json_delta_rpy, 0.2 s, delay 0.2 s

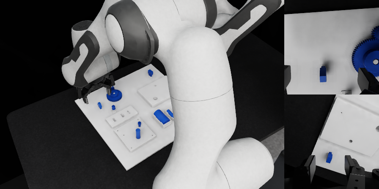R 525 -27 159, 33 11 -94, -46 89 -6, 40. L 587 275 51, 1 -1 -100, -3 -100 1, 85. Camera -178 507 884, 60 -34 -73, -51 -86 -2

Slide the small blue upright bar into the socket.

{"right": {"position": {"x": 5.6, "y": 5.7, "z": -19.9}, "rotation": {"roll": 1.2, "pitch": -0.7, "yaw": -3.9}}, "left": {"position": {"x": 0.1, "y": 0.1, "z": -1.5}, "rotation": {"roll": 0.0, "pitch": -0.3, "yaw": 0.1}}}
